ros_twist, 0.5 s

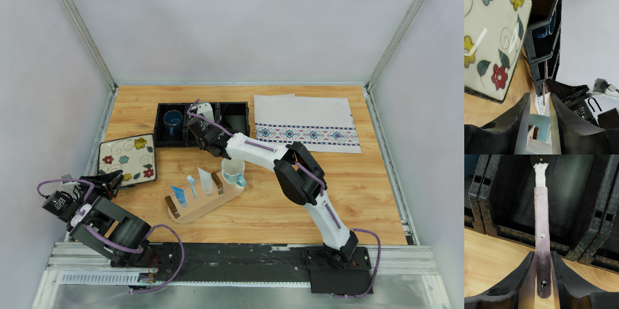R 403 127 88, 73 28 -62, 35 -94 -1, 13. L 235 402 123, 95 -16 -27, 26 -7 96, 20. Camera -167 10 952, 50 2 -86, 1 -100 -1

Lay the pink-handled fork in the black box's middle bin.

right_twist: {linear: {x: 0.005, y: 0.001, z: -0.020}, angular: {x: -0.02, y: 0.02, z: 0.00}}
right_gripper: {position: 0.000}
left_twist: {linear: {x: 0.000, y: 0.000, z: 0.000}, angular: {x: 0.00, y: 0.00, z: 0.00}}
left_gripper: {position: 0.020}
